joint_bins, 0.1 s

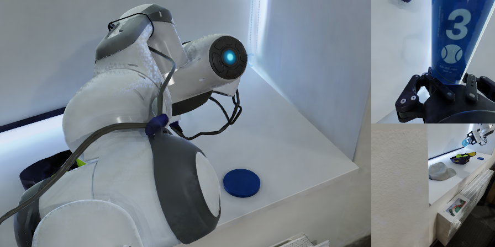R joints -7 65 -24 -57 86 150 -3, 884 -299 183, 79 6 -61, 58 25 78, 73. Camera -123 -2 919, 73 -24 -64, -32 -95 0

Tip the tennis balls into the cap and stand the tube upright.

124 125 131 125 134 125 132 96
